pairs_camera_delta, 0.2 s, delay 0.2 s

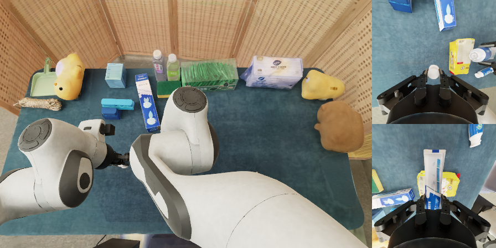R -57 76 706, -20 39 90, 7 92 -38, 38. L -216 128 687, 20 33 92, 98 -9 -18, 29. Camera 831, 1 -35 -93

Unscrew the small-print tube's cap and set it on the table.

R: position x=-23 y=-1 z=+31 rotation rx=+2.4 ry=+7.9 rz=-3.5 grip=-38 | L: position x=-16 y=+30 z=+68 rotation rx=-1.0 ry=-7.0 rz=+2.8 grip=-28
